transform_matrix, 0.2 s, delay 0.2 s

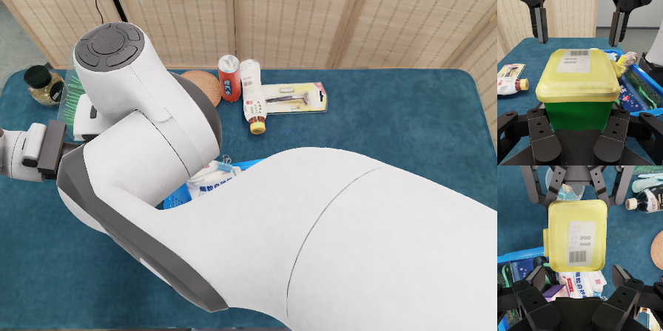R 385 200 261, 4 10 -99, 99 9 4, 80. L 380 263 201, 7 -91 -40, -100 -7 0, 57. Camera 148 7 854, 38 3 -92, 9 -100 0
right matrix: -0.094 0.995 0.035 0.385 0.990 0.090 0.105 0.200 0.101 0.045 -0.994 0.261; gripper: 0.080
left matrix: 0.028 -0.997 0.068 0.380 -0.400 -0.074 -0.914 0.263 0.916 -0.001 -0.401 0.201; gripper: 0.057

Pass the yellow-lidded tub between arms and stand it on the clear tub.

right matrix: 0.143 0.990 0.011 0.353 0.988 -0.144 0.048 0.137 0.049 0.004 -0.999 0.264; gripper: 0.055
left matrix: 0.032 -0.997 0.064 0.362 -0.392 -0.072 -0.917 0.331 0.919 0.005 -0.393 0.177; gripper: 0.034
